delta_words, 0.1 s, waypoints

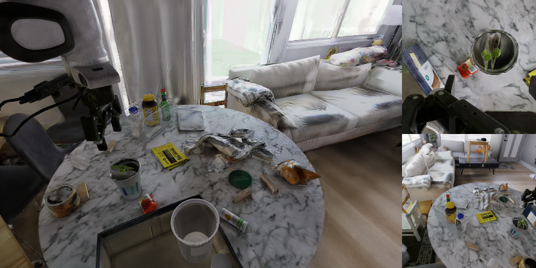R -245 324 429, 0 100 -5, 4 5 100, 88. Camera 576, 0 58 82, 100 0 0

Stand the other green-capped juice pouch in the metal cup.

R down 1 away 2 tipaway 0 close 1
